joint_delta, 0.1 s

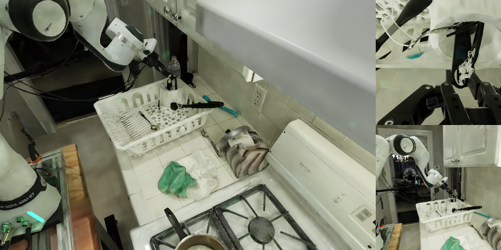R joints 18 29 17 -106 -75 139 95, 646 324 166, 63 -21 -75, 15 98 -14, 23. Camera 291 -523 712, 34 64 -69, 88 -47 0

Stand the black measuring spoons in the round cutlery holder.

R492504503499505521499477
